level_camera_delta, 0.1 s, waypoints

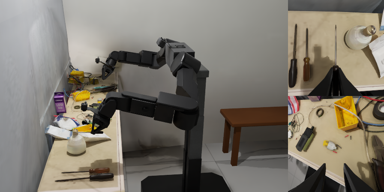R -272 653 2148, -37 79 -50, -37 37 85, 32. L -219 639 1299, -50 86 3, -7 -7 99, 10. Base. Camera 787, 0 34 94, 100 0 0

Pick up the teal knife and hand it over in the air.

R483521581529496510501 L494552455489499500490 B500500500
